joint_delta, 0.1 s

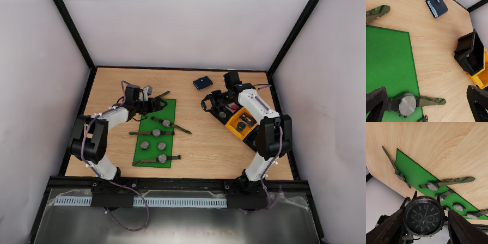R joints 14 100 78 -45 -35 80, 362 -115 159, 18 64 -75, -80 -34 -49, 47. L joints -13 93 50 1 34 -29, 379 117 124, 47 -68 -56, -21 -70 68, 87. Camera -203 19 972, 50 -2 -87, 1 -100 3

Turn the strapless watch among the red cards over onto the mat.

R534540461718229616490 L489484401816642343501
